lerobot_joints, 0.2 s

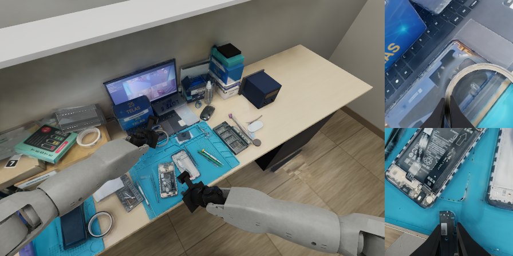R joints -29 -32 81 99 -64 -33 -26, 401 86 14, 33 47 -82, 70 -70 -12, 17. L joints 34 44 -64 -79 60 26 -21, 681 261 44, 69 -5 -72, -28 -94 -21, 6. Torso joints -205. Base. Camera 159 61 816, 59 0 -81, 0 -100 0
{"right_j1.pos": -29.2, "right_j2.pos": -32.3, "right_j3.pos": 80.6, "right_j4.pos": 99.1, "right_j5.pos": -64.2, "right_j6.pos": -33.5, "right_j7.pos": -26.3, "right_grip.pos": 19, "left_j1.pos": 34.3, "left_j2.pos": 44.4, "left_j3.pos": -64.3, "left_j4.pos": -78.7, "left_j5.pos": 59.5, "left_j6.pos": 25.7, "left_j7.pos": -21.4, "left_grip.pos": 7, "t1.pos": -205.0, "forward.pos": 0.0, "left.pos": 0.0, "turn_left.pos": 0.0}

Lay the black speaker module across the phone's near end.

{"right_j1.pos": -31.2, "right_j2.pos": -32.7, "right_j3.pos": 81.7, "right_j4.pos": 100.4, "right_j5.pos": -63.9, "right_j6.pos": -35.8, "right_j7.pos": -23.1, "right_grip.pos": 3, "left_j1.pos": 33.3, "left_j2.pos": 47.0, "left_j3.pos": -63.0, "left_j4.pos": -83.0, "left_j5.pos": 61.5, "left_j6.pos": 26.6, "left_j7.pos": -23.2, "left_grip.pos": 0, "t1.pos": -205.0, "forward.pos": 0.0, "left.pos": 0.0, "turn_left.pos": 0.0}
